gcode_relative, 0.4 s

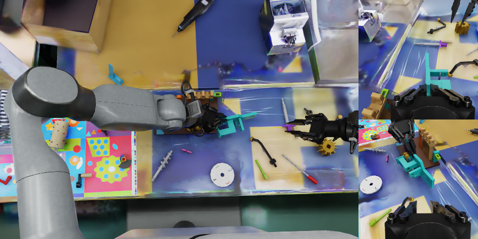R 367 -343 150, 23 63 -74, 94 -35 -1, 29. L 414 -147 108, 15 -70 -70, -98 -21 0, 10. Camera 136 23 1135, 26 -1 -96, -3 -100 0

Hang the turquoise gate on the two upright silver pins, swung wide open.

T1 G91 G1 X0.0 Y0.0 Z0.0 A0.0 B0.0 C0.0 S29.6
T2 G91 G1 X-1.0 Y4.9 Z0.5 A0.0 B0.0 C0.0 S0.0
